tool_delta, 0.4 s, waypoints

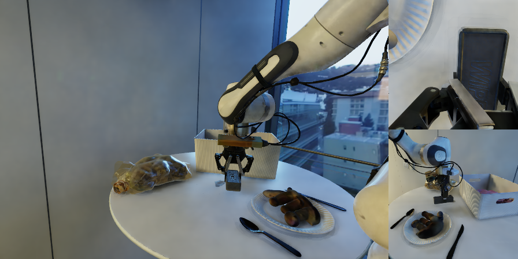R 149 288 680, 0 100 0, -99 0 15, 47. Camera 338, 0 15 99, 100 -3 0

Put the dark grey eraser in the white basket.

R459501350500500503460
